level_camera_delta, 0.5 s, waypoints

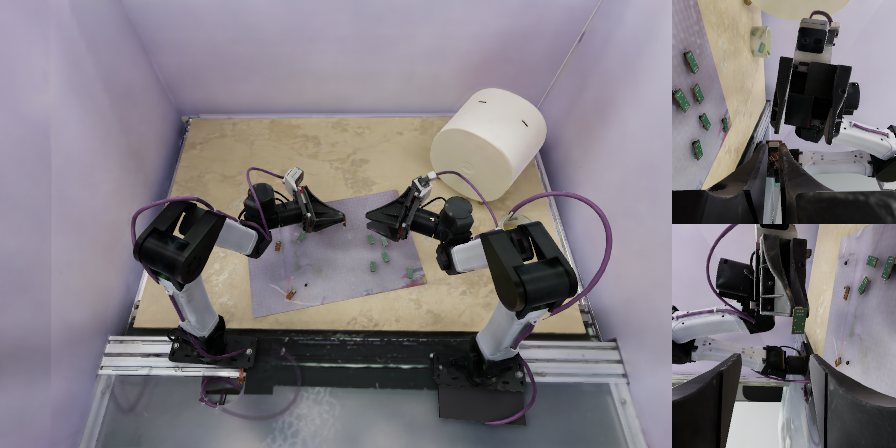R 62 757 433, -91 3 42, 8 99 9, 54. L -18 780 458, 94 12 32, 13 -99 0, 7. Camera 915, -3 87 48, 100 3 0

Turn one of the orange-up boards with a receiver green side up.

R480486497504499508501 L513463494516510485493
